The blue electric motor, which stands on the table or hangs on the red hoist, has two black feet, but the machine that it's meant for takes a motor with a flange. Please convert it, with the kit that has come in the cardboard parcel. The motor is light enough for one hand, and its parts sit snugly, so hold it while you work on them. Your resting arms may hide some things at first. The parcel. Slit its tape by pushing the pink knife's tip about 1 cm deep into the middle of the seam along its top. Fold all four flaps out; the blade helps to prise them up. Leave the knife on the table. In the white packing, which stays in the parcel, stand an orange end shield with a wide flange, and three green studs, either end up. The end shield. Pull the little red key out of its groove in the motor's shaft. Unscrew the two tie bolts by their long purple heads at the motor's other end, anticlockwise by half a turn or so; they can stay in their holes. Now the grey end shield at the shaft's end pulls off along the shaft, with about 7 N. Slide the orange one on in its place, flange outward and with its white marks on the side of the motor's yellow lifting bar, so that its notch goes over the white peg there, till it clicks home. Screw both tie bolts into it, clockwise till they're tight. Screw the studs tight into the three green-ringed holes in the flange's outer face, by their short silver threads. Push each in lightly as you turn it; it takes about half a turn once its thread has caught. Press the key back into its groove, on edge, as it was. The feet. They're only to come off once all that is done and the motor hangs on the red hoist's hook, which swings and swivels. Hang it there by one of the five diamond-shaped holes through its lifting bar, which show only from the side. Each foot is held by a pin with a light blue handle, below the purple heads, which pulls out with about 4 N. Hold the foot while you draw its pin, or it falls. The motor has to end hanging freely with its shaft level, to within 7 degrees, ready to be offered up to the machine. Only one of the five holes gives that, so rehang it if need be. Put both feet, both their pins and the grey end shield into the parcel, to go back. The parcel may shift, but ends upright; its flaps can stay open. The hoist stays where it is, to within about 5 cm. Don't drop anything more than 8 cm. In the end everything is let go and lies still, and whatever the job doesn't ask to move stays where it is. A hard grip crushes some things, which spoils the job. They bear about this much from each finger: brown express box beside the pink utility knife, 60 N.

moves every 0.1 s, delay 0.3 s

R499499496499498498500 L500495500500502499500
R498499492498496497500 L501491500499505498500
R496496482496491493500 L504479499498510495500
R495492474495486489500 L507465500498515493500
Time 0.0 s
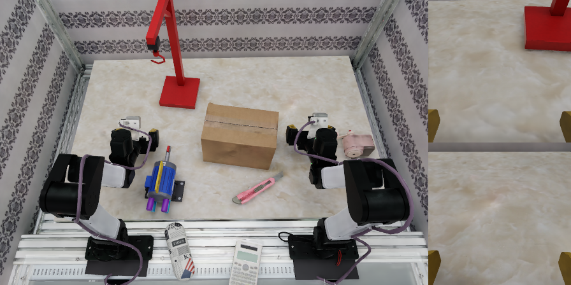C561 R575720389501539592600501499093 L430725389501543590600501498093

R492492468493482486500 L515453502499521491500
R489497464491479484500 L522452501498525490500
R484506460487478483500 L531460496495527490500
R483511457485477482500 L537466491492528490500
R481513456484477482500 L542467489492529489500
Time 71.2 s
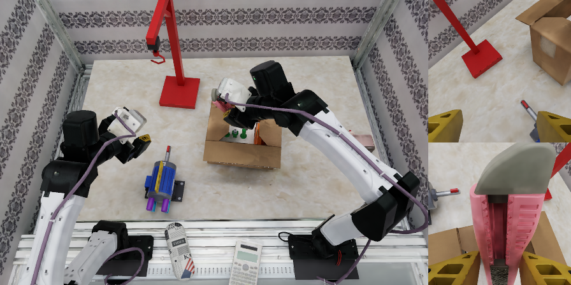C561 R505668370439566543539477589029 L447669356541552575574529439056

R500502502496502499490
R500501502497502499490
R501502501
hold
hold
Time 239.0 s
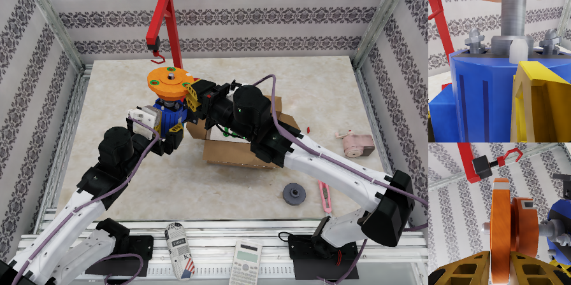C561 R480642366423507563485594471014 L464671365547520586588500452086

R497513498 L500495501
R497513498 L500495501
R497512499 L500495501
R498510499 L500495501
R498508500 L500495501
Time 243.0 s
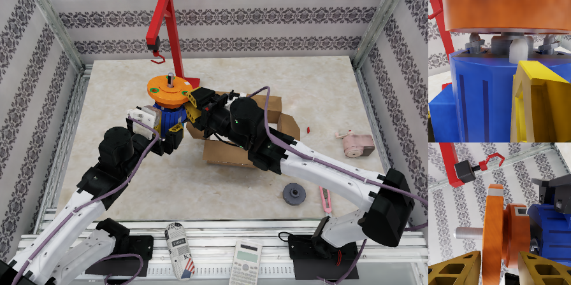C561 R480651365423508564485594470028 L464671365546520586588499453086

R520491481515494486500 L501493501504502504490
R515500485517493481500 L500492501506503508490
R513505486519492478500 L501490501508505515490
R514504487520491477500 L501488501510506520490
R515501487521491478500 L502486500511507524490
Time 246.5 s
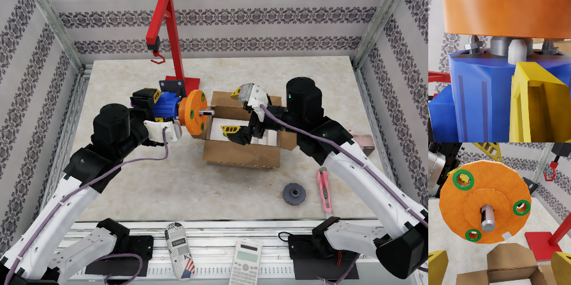C561 R504653358409525533528478594081 L463661365545535582515588454086

R494491490517487496500
R493490489516487496500
R492490490515488496500
R492490490513489497500
R493490489511490498500
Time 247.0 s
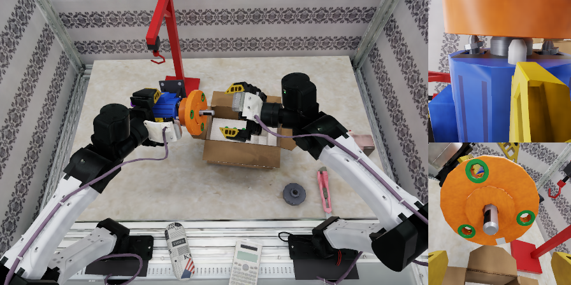C561 R502654359408526529514454588081 L463661365545535582515588454086

R494490487508491499500
R495489487505492500500
R497488487503493501500
R497488487502493501500
R497488488501493501500
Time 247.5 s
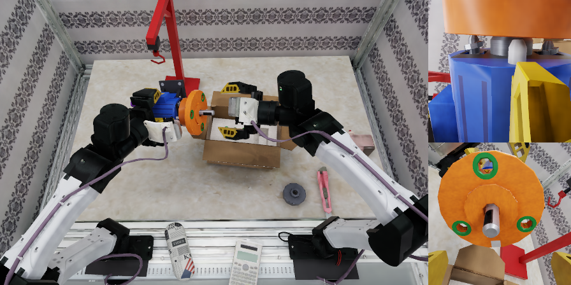C561 R500654360408527527507442581081 L463661365545535582515588454086

R497488488501494501500
R498491489500495501500
R499497491499496500500
R500500495
R501499497
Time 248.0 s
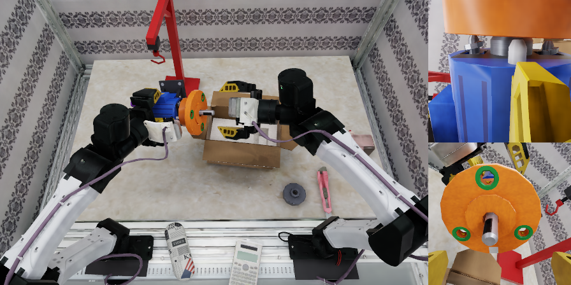C561 R499652359407525525504439579081 L463661365545535582515588454086

hold
hold
hold
hold
hold
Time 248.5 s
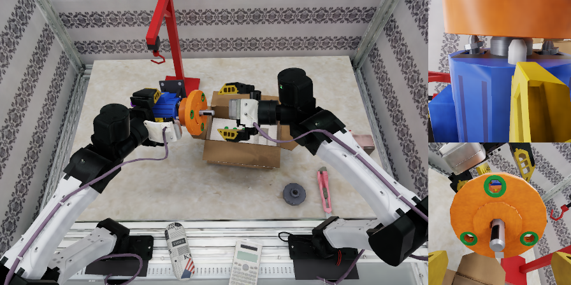C561 R499652357406526521501440580081 L463661365545535582515588454086

R496500501
R492502502502501500500
R485505503504500500500
R481507507505501500500
R483508511505503500500
R485507514505504500500
R488505514505505500500
R491504513505504500500
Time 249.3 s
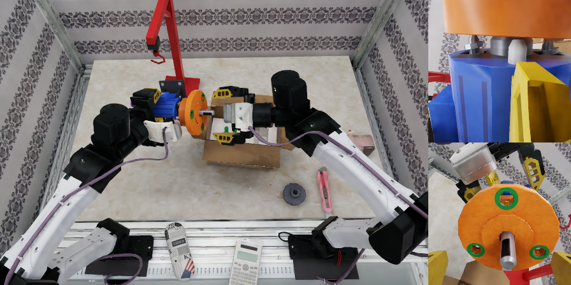C561 R495653354405526517498440580081 L463661365545535582515588454086

R491503513504504501500
R491502513504504501500
R489502513504504501500
R489502512503504501500
R490501513503504501500
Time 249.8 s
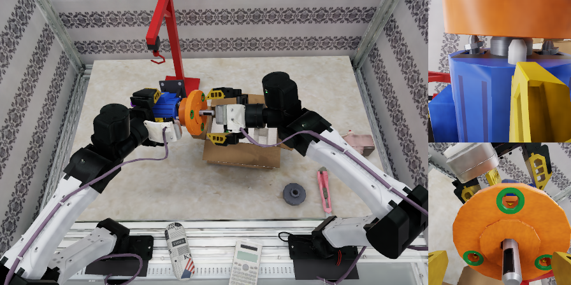C561 R492654355406527518498438579081 L463661365545535582515588454086

R490499513503504502500
R492497512504504502500
R494496511504504502500
R496495511503504502500
R497495511503504502500
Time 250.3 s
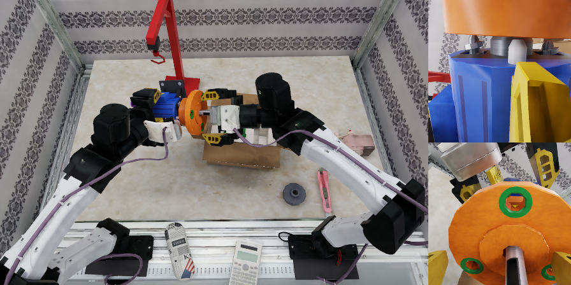C561 R489656356406528518497438579081 L463661365545535582515588454086

R497496511503504502500
R497498511503504502500
R497498509502504502500
R498499506501503501500
R499500503
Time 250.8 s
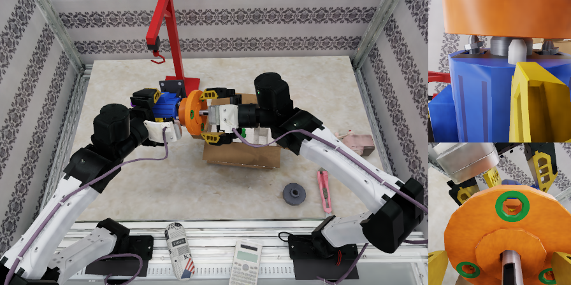C561 R488656357406527519498437578081 L463661365545535582515588454086

hold
hold
R500502499
R500502499
R500502499
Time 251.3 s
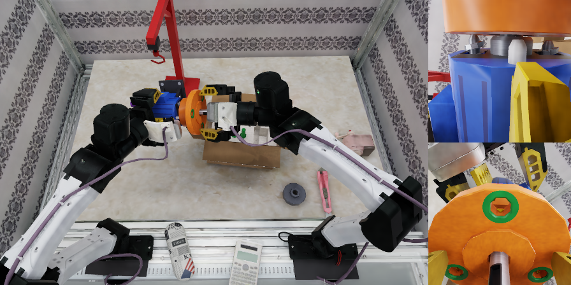C561 R488655359406525523501436576081 L463661366544535582515588454086

R500502499
R500502499
R500502499
R500502499
R500502499
hold
R500502499
R500502499
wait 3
R500502500500500500460
R500502500500500500460
R500502500500500500460
R501501501500500500460
R501501501500500500460
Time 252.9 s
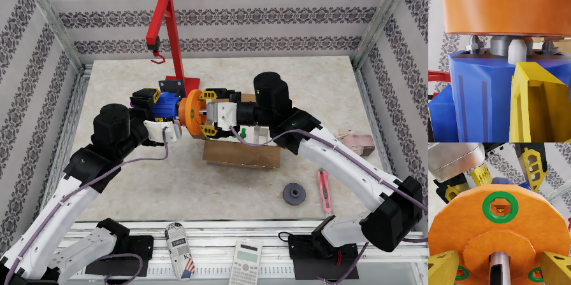C561 R487655359406526523501436577059 L463661366544535583515588455086

R501501501500500500460
R501501501479505505490
R501501501458511510490
R501501501441515514490
R501501501432517516490
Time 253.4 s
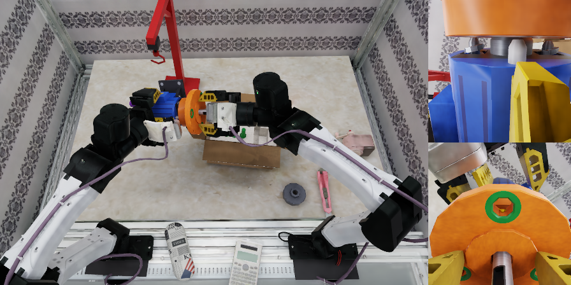C561 R487655359406526523502437578055 L463661366544535583515588455086

R501501501427518517490
R501501500425519517490
R501501500424519517490
R501501500424519518490
R501501500423519518490
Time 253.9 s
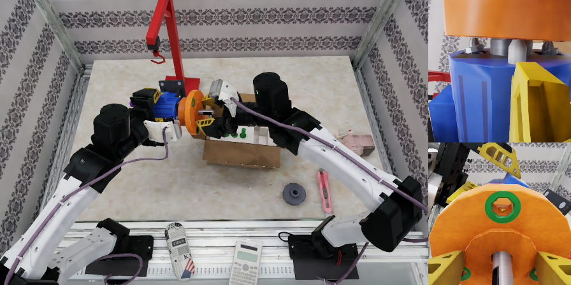C561 R487655359406525523524502597055 L463661366544535583515588454086

R501500500423519518490
R501500500423519518490
R500500499424519518490
R500500499424519518490
R500499499424519518490
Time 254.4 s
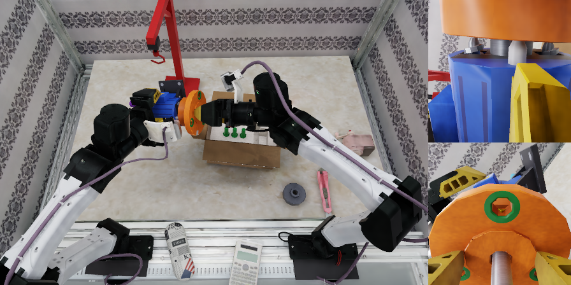C561 R488656359406526524534580549055 L463661366544535583515588454086

R500498499445513514490 L501498500
R500498499466508509490 L502499500
R500498499483503505490 L502499500
R500498499492501503490 L501498500
R500498499497500502490 L501498500
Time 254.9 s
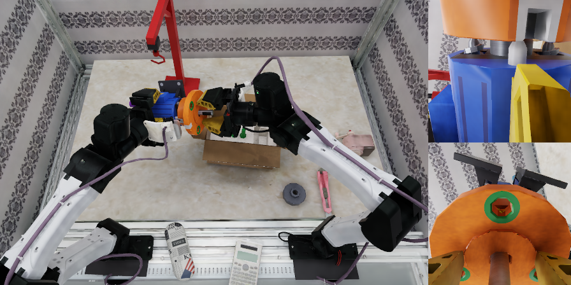C561 R488656359406526524517592466055 L463661366544536583515588454086

R500498499
R500498500
R500497500
R500497500
R500497500
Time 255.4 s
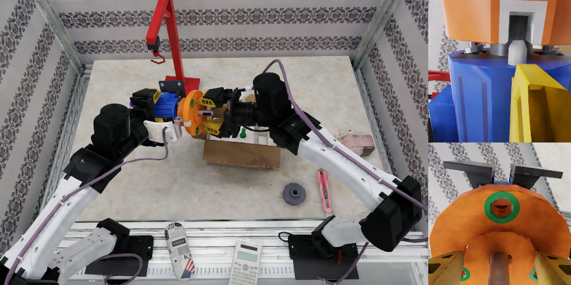C561 R488656359406526523514588455055 L463661366544536582515588454086

R500498499
R500498499
R500497499
R500497499
R500498499
R500497499
R500498500
R500498499
R500498499
R500498499
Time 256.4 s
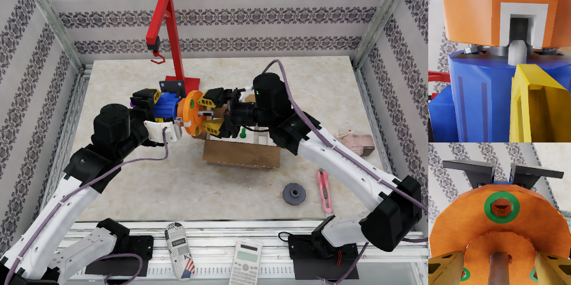C561 R487656359406526523514588455055 L463661365545536582515587454086

R500498500
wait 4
R497499501
R495500502500499501490
R492501504
R490503505499498501490
R491502505
R492502504
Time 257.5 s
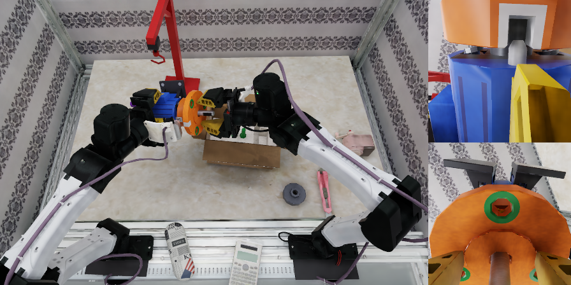C561 R487656359406525523514589456055 L463661365544535582515588454086

R493502503499499500514 L503499499
R494501502499500500512 L503499499
R494501502499500500511 L504499499
R495501501 L503499499
R496502501 L503499499
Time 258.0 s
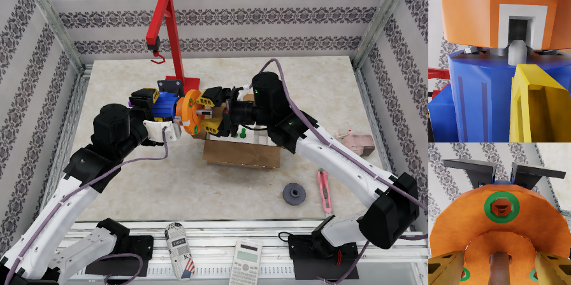C561 R486656360405524521513589457061 L462661366543536583515588455086

R496501501 L503499499
R494502502 L504499499
R492503502498499500500 L504498499
R491505504 L503498499
R489505506499498501500 L504498499
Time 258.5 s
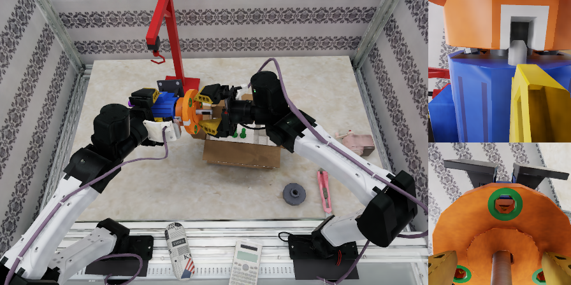C561 R485656360405524521513589457066 L462661366542536583515588455086

R487505507499497502500 L506497499501502498490
R485505507500496502500 L508495498501504497490
R485504505500496503500 L512493497502506496490
R485503504500495503500 L516492495502508495490
R484503503500494504500 L519491494502510495490
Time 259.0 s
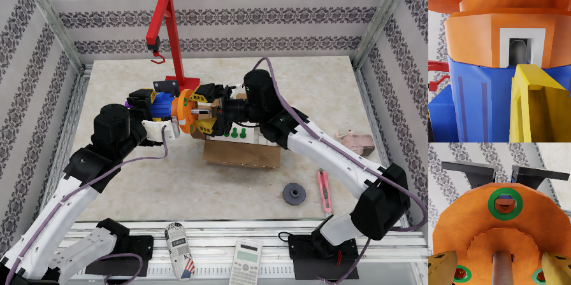C561 R482659362405524519514588456066 L459663367537538585515588454086

R483502503500494504500 L522489493502511494490
R485501501500494504500 L525488492503513493490
R488499499500495504500 L529486492503515492490
R492497497500496503500 L532485491503517492490
R496496495500497502500 L533485491503518491490
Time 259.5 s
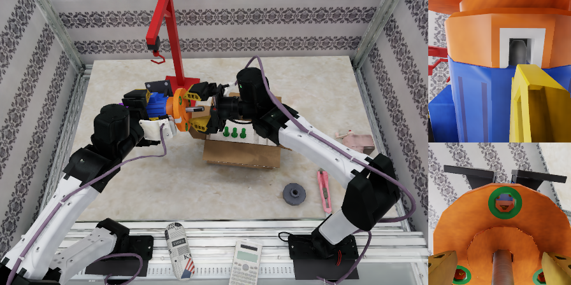C561 R478661365404523516514588455066 L455665368529540587516588455086

R505492491501500501500 L533485491504518491490
R513489487501502500500 L533485491504518491490
R513489487 L533485491504518491490
R518488486501503499500 L532485491503517492490
R519490487501504499500 L528487492503514493490
R520493488501505498500 L524488493503512494490
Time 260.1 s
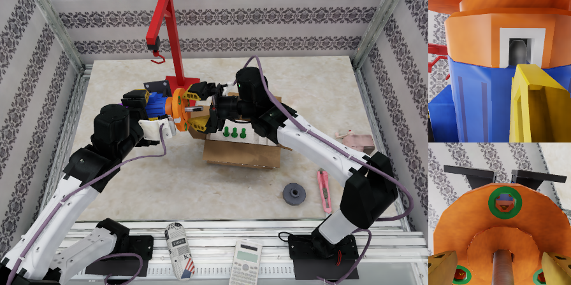C561 R478661365404523515514588455066 L455665368529540587516588454086

R519494490501505499500 L520489495503510495490
R516495492502504499500 L516490496502508496490
R515497494502504499500 L511492497502506497490
R515497495502504499500 L508493499502504497490
R516496495502504499500 L507493500502503498490
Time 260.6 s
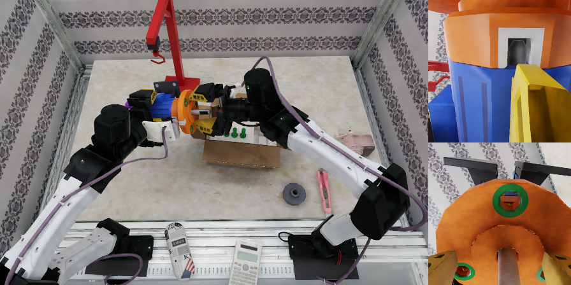C561 R483657361404524517514588455066 L460663366539538584515587454086

R517496495502505498500 L505493500502502498490
R516496496502505498500 L503493501
R514497498502505499500 L500494502
R512498500503504499500 L498495503
R511499500503504499500 L497495503
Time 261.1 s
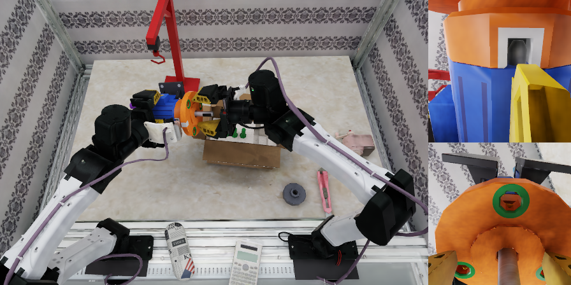C561 R485656359405525518514588454066 L463662365544537582515587453086

R511499501503504499500 L497496503
R511499501503504499500 L497496503
R510499501502504499500 L496495504502498501490
R508500502502503499500 L495496504502497501490
R505502502 L494497505502496501490
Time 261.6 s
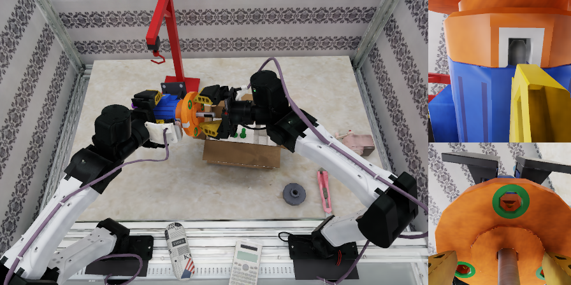C561 R486656358405525519514588455066 L464662365546536581515587453086

R503503501 L493498505502496501490
R501503501 L493498504502496501490
R501504500 L494498504501496501490
R500504500 L496498503501497501490
R500504500 L496498503
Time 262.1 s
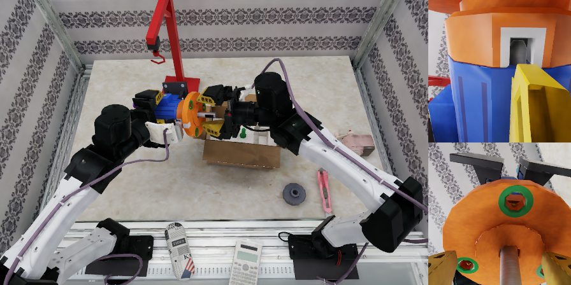C561 R487654358406524522513590458066 L465662365547535581515587453086

R500504500 L497498502
R500504500 L498497501
R500504500 L499497500
R500504500 L500497500
R500503501 L500498500
